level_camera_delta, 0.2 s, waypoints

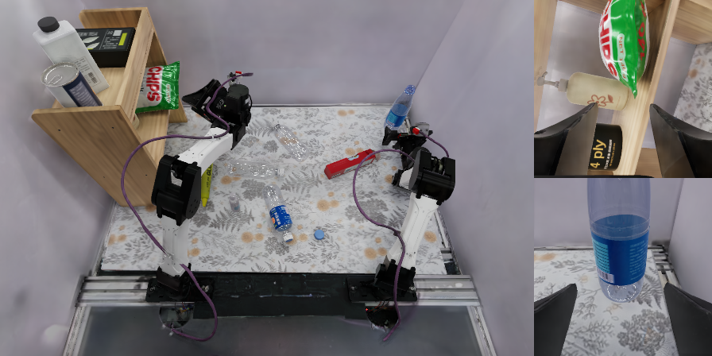R 499 889 744, 1 -17 99, 100 0 -1, 89. L -245 681 682, -78 5 62, 24 95 23, 56. Camera 961, -1 86 51, 100 1 0

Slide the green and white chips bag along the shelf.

R500506500499500500501 L477505520499492510499
